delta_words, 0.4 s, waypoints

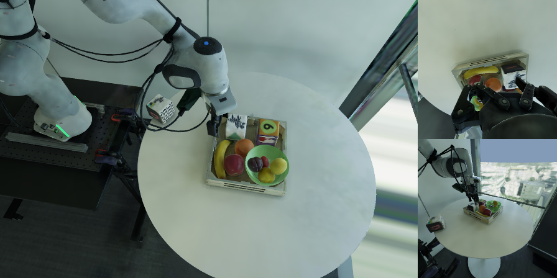R 49 745 499, 14 99 -4, 38 -2 92, 88. Camera 874, 1 86 52, 100 -1 0

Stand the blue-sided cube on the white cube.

R left 159 up 4 away 91 tipaway 1 cw 7 tipleft 4 open 1
